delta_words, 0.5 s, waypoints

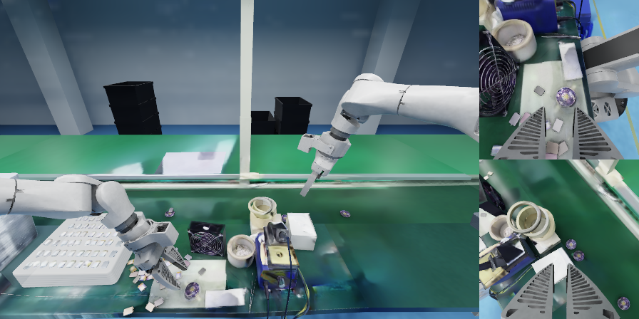R 247 434 593, -22 96 15, 57 0 82, 23. L -186 602 371, 43 90 -2, -7 1 -100, 52. Base. Camera 652, 0 46 89, 100 0 0

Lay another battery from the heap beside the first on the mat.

R right 0 tipaway 0 close 1 L left 129 away 81 tipaway 6 cw 30 tipleft 15 open 2
